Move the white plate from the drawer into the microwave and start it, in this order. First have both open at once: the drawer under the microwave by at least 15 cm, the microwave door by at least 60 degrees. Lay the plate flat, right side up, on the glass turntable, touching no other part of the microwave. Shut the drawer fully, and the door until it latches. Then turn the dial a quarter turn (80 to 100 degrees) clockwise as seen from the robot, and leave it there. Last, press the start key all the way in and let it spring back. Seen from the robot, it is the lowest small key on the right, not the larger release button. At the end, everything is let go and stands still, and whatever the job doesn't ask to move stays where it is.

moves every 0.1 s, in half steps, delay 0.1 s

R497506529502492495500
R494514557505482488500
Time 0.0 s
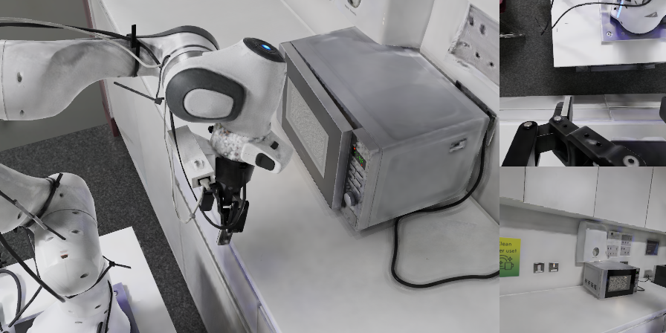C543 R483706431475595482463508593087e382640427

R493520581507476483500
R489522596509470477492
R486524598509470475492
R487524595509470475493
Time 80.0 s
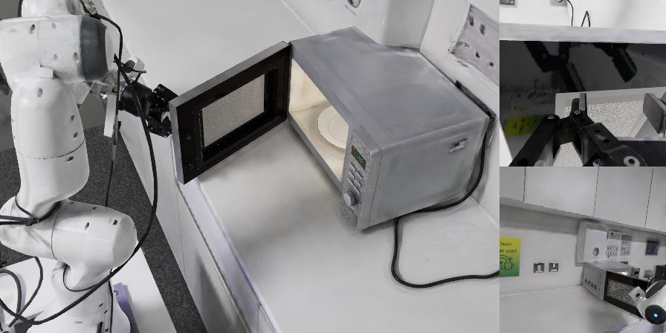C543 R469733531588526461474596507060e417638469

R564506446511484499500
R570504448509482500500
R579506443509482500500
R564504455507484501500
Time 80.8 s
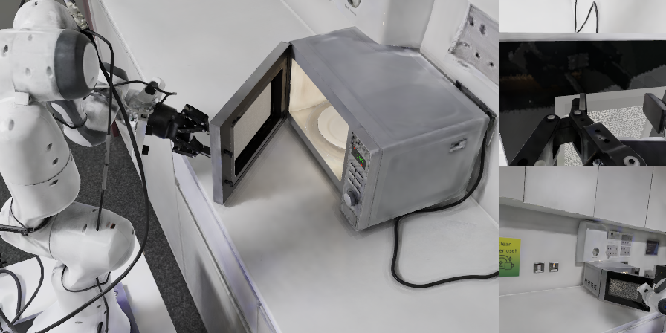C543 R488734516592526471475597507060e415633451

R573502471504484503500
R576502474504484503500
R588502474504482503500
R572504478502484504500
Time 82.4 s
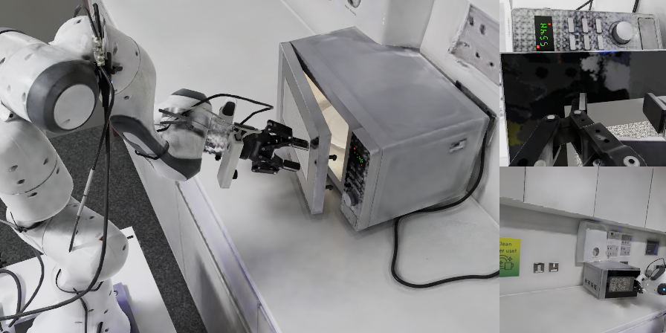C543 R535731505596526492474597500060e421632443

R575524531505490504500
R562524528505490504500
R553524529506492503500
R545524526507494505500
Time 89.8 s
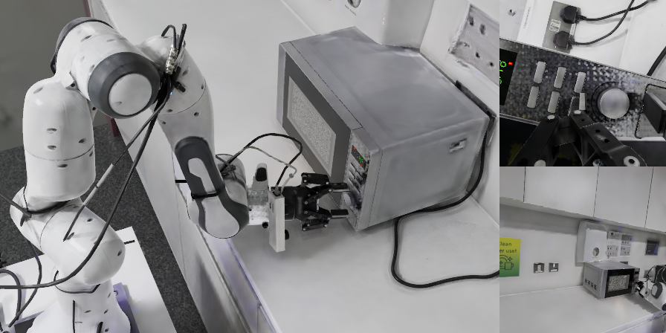C543 R556745486600499504502597475060e443639461

hold
hold
R499500498499500498460
R499498498499500498460
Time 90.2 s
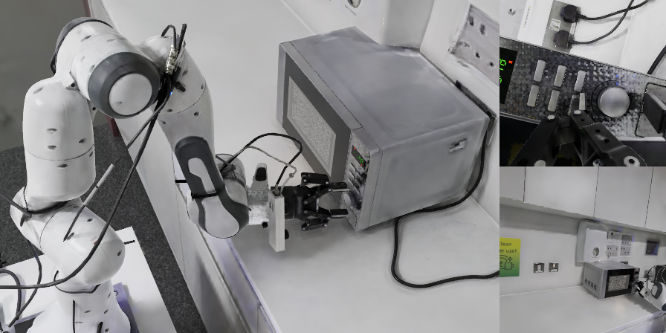C543 R556745486600499504502597475058e443639461

R497500499513502504460
R498498501529506508460
R497498499542508512460
R498502496550510517469
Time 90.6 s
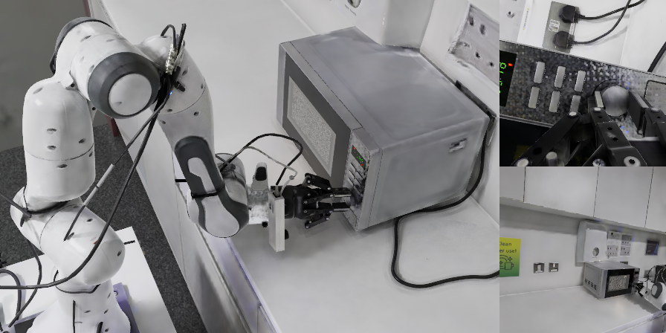C543 R556745487600500503501599483030e442639460

R498502496553510520470
R498502496555512519470
R498502496556512520490
R498502496556514520490
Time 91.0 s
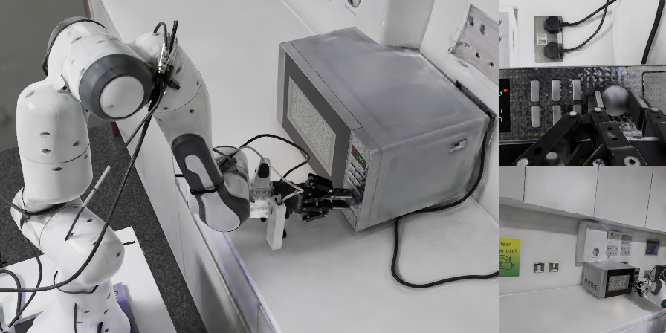C543 R556745487600508501492599507030e440637457

R498502496556514520490
R498504496556514520490
R499504498556514520490
R499504498554514521490
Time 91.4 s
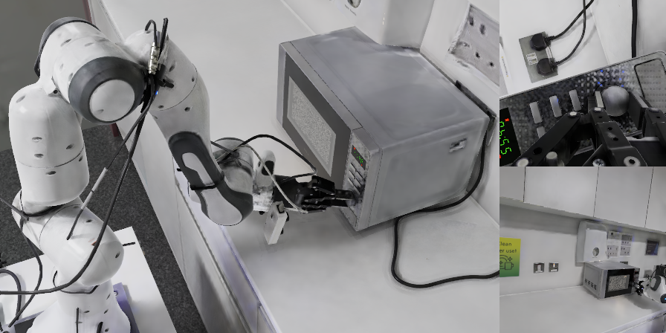C543 R556745487599517499484593532030e437636453

R499504498554514521490
R496504497555516523490
R496504497555516523490
R496504497555516523490
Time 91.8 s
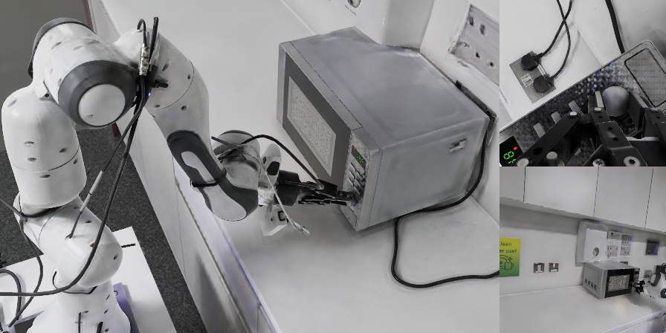C543 R556746487596527500478581555030e435635450

R496504497555516523490
R495504498555516523490
R495504498555516523490
R495504498558518524490
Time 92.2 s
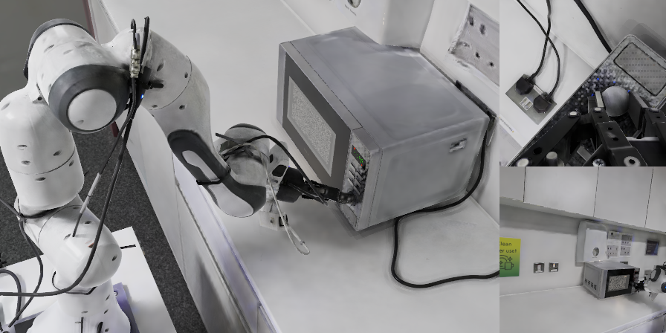C543 R556746487593537502473562574030e434634448

R492504497558518524490
R492504497556516525490
R492504497555516523490
R490504498556516525490
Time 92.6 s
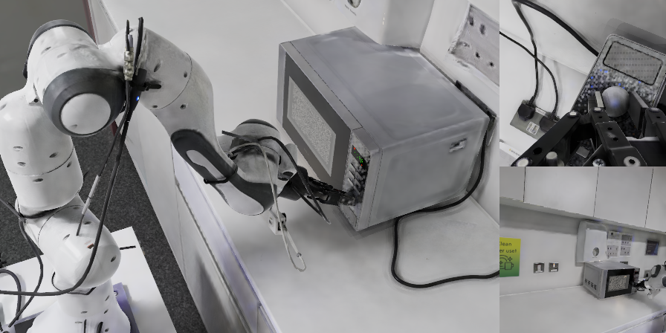C543 R556746487588546507473539588030e434634446

R492504497542514519490
R492504497527510513490
R492504497517508507515
R492504497512506505515
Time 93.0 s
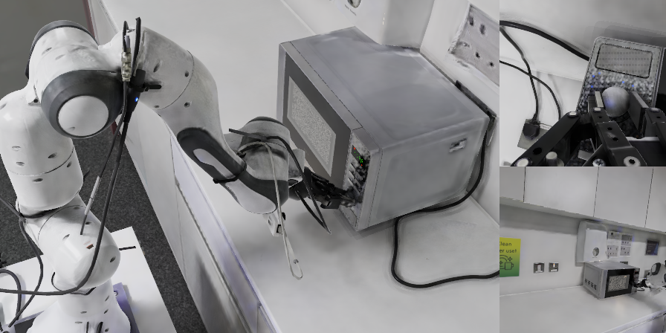C543 R556746487586551511474524593030e434634446

R492504497511506503515
R493504499508504503511
R493502499
R494502501
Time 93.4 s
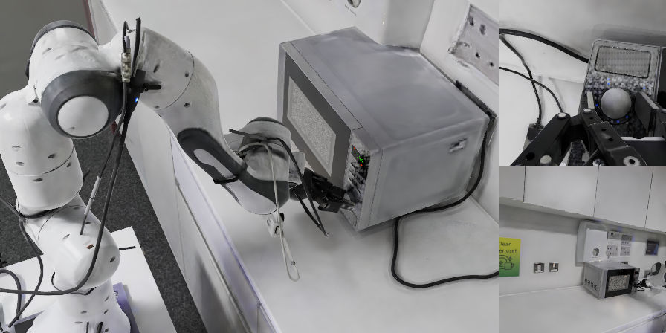C543 R555746486585551511476520595046e434634445

R495500503
R496498505
R497496506
R497496504
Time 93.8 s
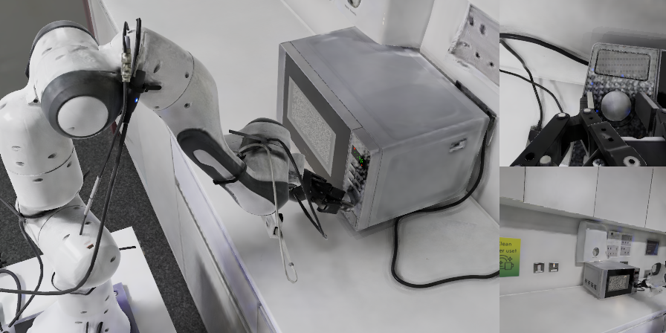C543 R555747486585552511476519595046e434634445

R499496503
hold
R478496489497500499500
R458494479495498498500
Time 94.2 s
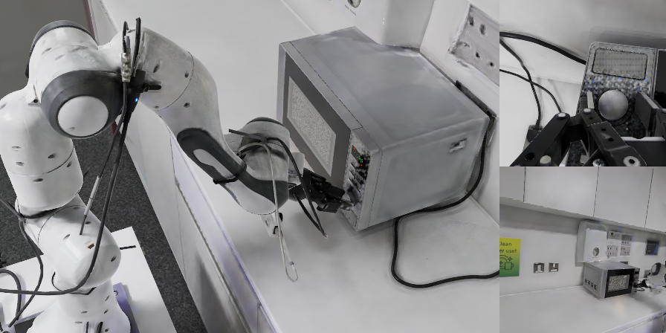C543 R554747487585552511476519595046e433634445

R460488476482496491490
R471478475469492484490
R490468476458488477481
R503468480452488473490
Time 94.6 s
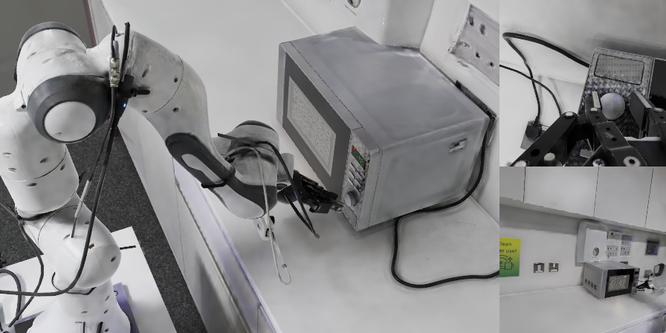C543 R549745484586549510472529591034e429633442

R509468482448488473481
R513470482445488472490
R515470481445488472480
R516470478445490472489
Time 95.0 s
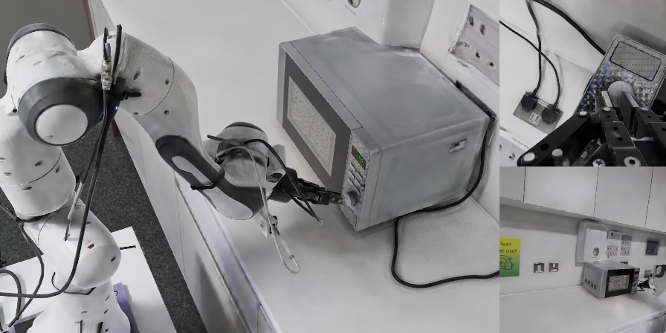C543 R551741483591540508470553579015e427632440

R518472482451492476485
R521474484458492479494
R526480489469496484495
R528486492479498491500
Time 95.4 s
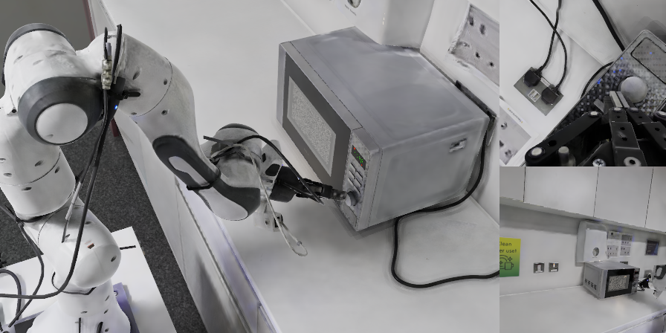C543 R553738483595532506473570566000e426632440

R529492496486500494500
R528496497488500495500
R530498498491502496500
R533502498491502496500
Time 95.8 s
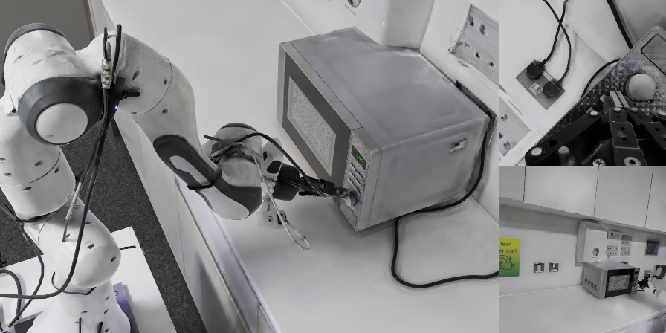C543 R554737483595531506473571565000e427632441

R537504501491502496500
R537506501492502497500
R534506500492502497500
R529506499492502497500
